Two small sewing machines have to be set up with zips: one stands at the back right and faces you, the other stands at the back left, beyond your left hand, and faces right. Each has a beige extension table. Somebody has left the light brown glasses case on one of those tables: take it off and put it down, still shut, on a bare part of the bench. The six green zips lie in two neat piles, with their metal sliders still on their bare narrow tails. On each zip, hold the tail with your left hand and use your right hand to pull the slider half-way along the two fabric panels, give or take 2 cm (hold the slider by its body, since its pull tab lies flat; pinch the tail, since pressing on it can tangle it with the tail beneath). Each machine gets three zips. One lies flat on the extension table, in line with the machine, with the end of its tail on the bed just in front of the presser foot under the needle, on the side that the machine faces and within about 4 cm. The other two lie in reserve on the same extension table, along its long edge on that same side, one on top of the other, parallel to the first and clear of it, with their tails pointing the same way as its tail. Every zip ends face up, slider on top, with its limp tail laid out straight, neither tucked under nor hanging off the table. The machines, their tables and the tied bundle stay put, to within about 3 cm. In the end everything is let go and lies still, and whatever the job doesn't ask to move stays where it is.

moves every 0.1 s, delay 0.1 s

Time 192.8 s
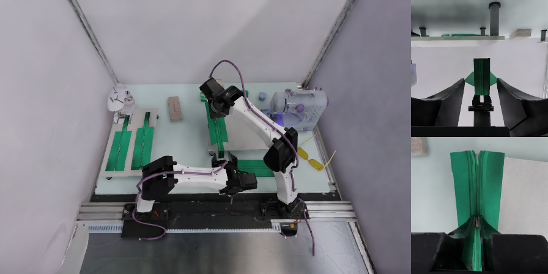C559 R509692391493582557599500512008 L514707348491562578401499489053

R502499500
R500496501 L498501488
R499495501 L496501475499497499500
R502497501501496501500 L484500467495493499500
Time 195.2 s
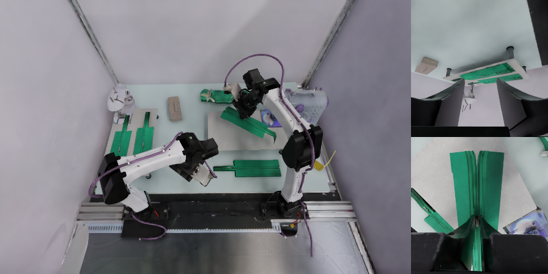C559 R539697393462589526554498584008 L467702337479596518445504416053

R512511496497464503500 L480502486484484482500
R513512496497464504500 L483502487485485481500
R510510496497466505500 L486502487486487480500
R507509496498469505500 L488502488487487479500
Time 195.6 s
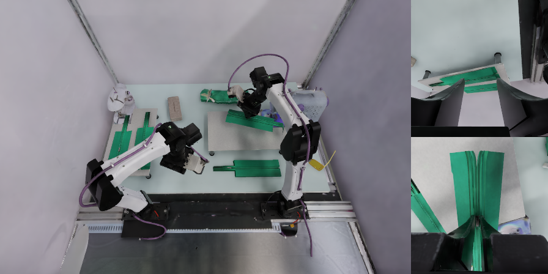C559 R546700395459590514529499596008 L459700338493599507466504406053

R502507494498474506500 L491501489488488477500
R499506493497478506500 L493501491489489476500
R497503493497483507500 L496500493490490475500
R496501494498487507500 L499500494492491473500
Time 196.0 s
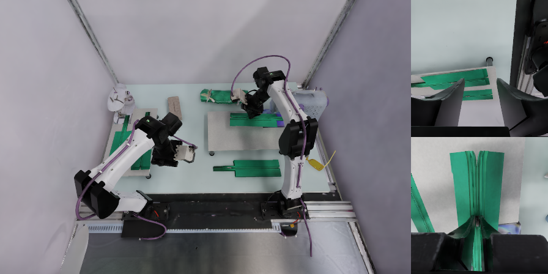C559 R549703396458591504508499600008 L452698339510600502487503401053

R495500492497491507500 L502499496494492472500
R493499492497494507500 L504498498496493471500
R492498493497495507500 L507497501498494469500
R492499493497496507500 L509496503499494468500
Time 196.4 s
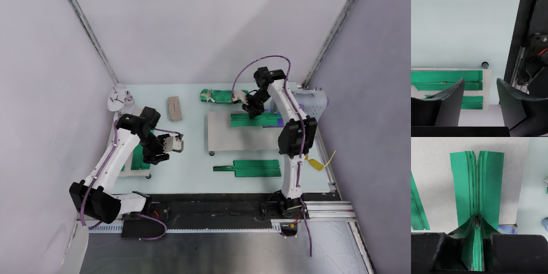C559 R550703396458591502502499600008 L447696341529596502505501400053

R492499494497497507500 L511496505501495468500
R493499494498497507500 L513494507503496467500
R495499496498498506500 L515492510505496466500
R496500497498499504500 L516491512507496466500
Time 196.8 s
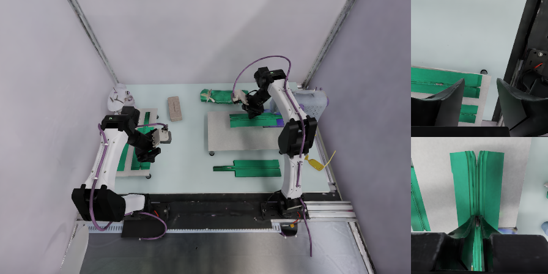C559 R549703395455589500499500600008 L443695343548587508519498402053

R498501497 L518490515509497465500
R498502498 L519490517510497465500
R499502499 L519489520511497465500
L519488521512498467500
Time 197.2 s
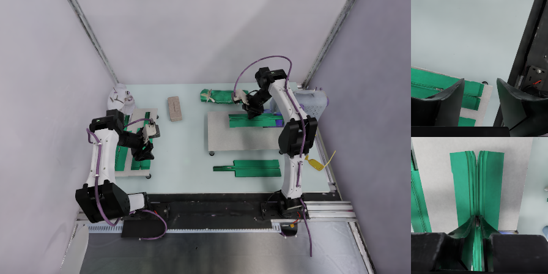C559 R548702395452588498499501600008 L442694347566573517529496404053

L519488519512499472500
L519488517512500475500
R501502500 L518488516512500477500
R501502500 L516489515512499478500
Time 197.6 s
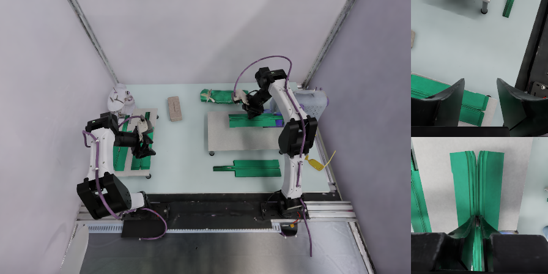C559 R548702395452588498499501600008 L443693351577559524533496406054

R501501500 L514490512510500481500
L514490512510500482500
L513489512510500482500
L513490511510500483500
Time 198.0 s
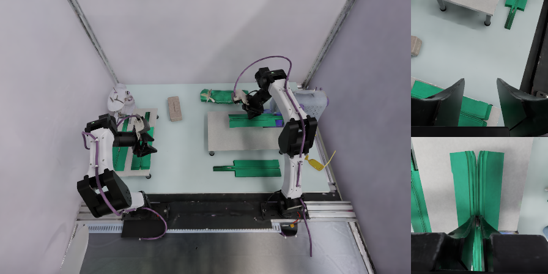C559 R548703395452588498499502600008 L444692354582550528535496406054

L512491509509500485500
L511491507508501487500
L511492505507501489500
L510492504507501490500
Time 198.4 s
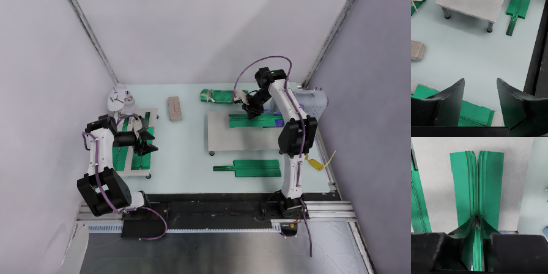C559 R548703395452588498499502600008 L445692356584544530536496407054

L510492503507501490500
L510492503506501490500
L509492502506501491500
L507491503505501493500
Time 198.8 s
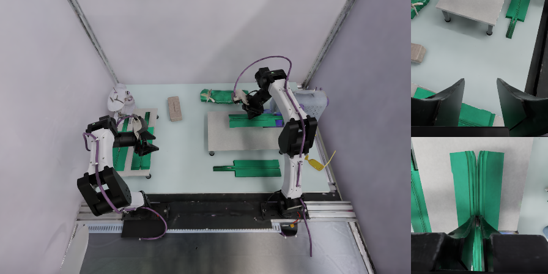C559 R548703395452588498499502600008 L446692356586541531535497406054

L505492502504500495500
L504494501503500496500
L502496500
L501498499
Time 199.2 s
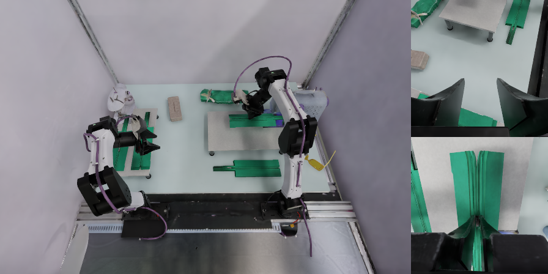C559 R548703395452588498499502600008 L447690357588535532535499406054

hold
hold
hold
hold
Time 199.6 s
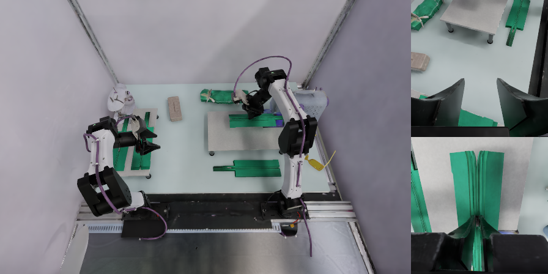C559 R548703395452588498499502600008 L448690357588534532535499406054

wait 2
R498503504
R496506508
R490510514
R486511520
R478509520
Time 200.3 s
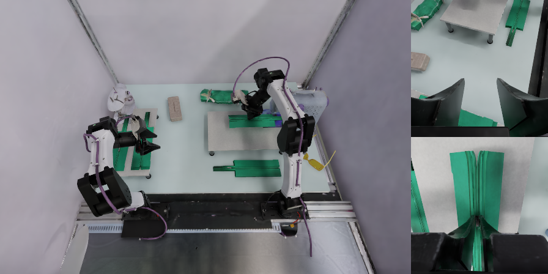C559 R548706397453588496500504600008 L448690357588534532535499406054

R472508516
R468508511
R468508510504500500500
R471510511504501500500
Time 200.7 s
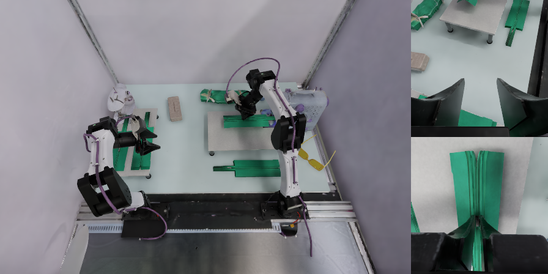C559 R541710399453588494499506600008 L448689357588534532535499406054

R474510512505501501500
R479510511504501501500
R483511510504501501500
R487512507
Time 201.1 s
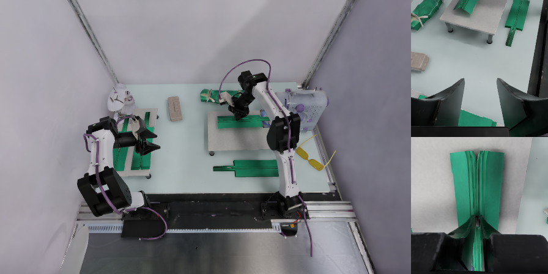C559 R534713401453588496499504600008 L448689357588534532535499406054

R488512505
R489511504
R490509505
R490510504
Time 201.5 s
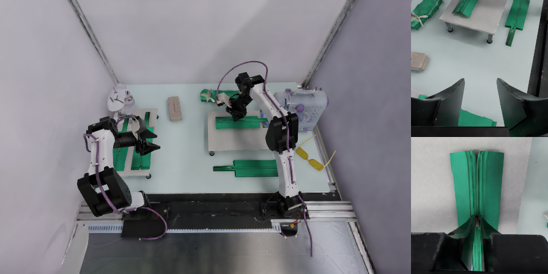C559 R532716401453588497500504600008 L448690357588534532535499406054

R492510503
R493509503
R493508503
R494505503
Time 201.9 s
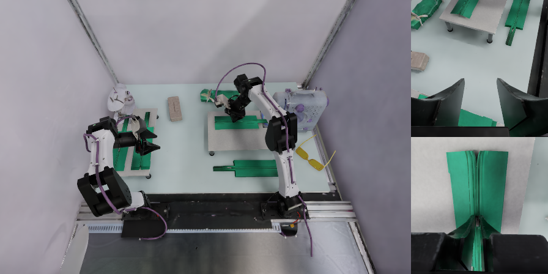C559 R531718402453588497501504600008 L447690357588535532535499406054

R494504503
R495504502
R495502502
R495502502
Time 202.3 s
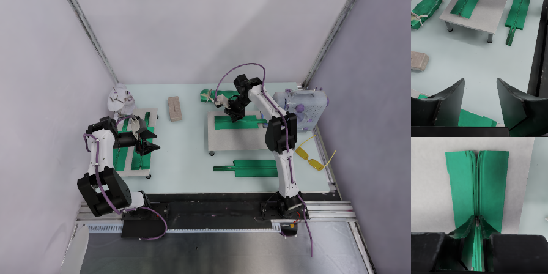C559 R530719402453588498501503600008 L447690357588535532535499406054

R496502502
R497501501
hold
hold
